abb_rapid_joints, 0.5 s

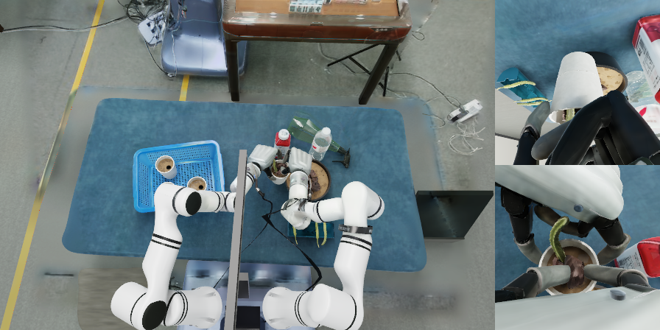R joints 76 -76 17 -107 17 76 -31, 478 -138 177, 15 54 -83, 96 -27 0, 11, tips -4 102 109, -18 110 144, -21 81 87, -36 80 73, -52 81 66. L joints -108 -92 3 -76 -5 40 14, 473 -113 158, -16 -60 -79, 96 -27 1, 70, tips 4 79 136, 17 140 148, 23 71 93, 31 80 72, 46 87 62. Camera 16 -29 1314, 38 2 -93, 1 -100 -2
T_ROB_R: MoveAbsJ [75.9,-76.5,16.9,-106.9,16.7,76.0,-30.9], vmax, fine, tool0;
T_ROB_R: g_MoveTo 11.3;
T_ROB_R: Set_thumb [-3.8,101.8,108.9];
T_ROB_R: Set_index [-18.4,109.8,143.9];
T_ROB_R: Set_middle [-20.7,80.5,86.9];
T_ROB_R: Set_ring [-36.1,80.0,72.8];
T_ROB_R: Set_little [-52.3,80.6,66.2];
T_ROB_L: MoveAbsJ [-108.3,-92.0,2.9,-75.5,-5.3,40.4,14.5], vmax, fine, tool0;
T_ROB_L: g_MoveTo 69.9;
T_ROB_L: Set_thumb [4.5,79.1,136.2];
T_ROB_L: Set_index [16.5,139.7,148.3];
T_ROB_L: Set_middle [22.9,70.6,92.6];
T_ROB_L: Set_ring [30.7,80.4,72.1];
T_ROB_L: Set_little [46.3,87.4,62.0];

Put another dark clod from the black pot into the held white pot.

T_ROB_R: MoveAbsJ [75.9,-76.5,16.9,-106.9,16.8,76.0,-30.9], vmax, fine, tool0;
T_ROB_R: g_MoveTo 30.9;
T_ROB_R: Set_thumb [-4.9,99.8,114.6];
T_ROB_R: Set_index [-19.0,116.5,146.7];
T_ROB_L: MoveAbsJ [-108.3,-92.0,2.9,-75.5,-5.4,40.3,14.5], vmax, fine, tool0;
T_ROB_L: g_MoveTo 45.3;
T_ROB_L: Set_index [16.6,139.3,148.3];
